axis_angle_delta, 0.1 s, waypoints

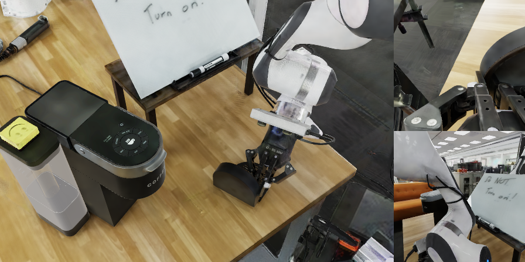R 361 -140 66, -8 84 -53, 99 0 -15, 11. Camera 188 381 923, 36 -53 -77, -83 -56 0

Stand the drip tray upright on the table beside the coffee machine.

position: 0.5 1.1 1.5; rotation: -0.88 -0.04 0.47 22.4; gripper: 0.0
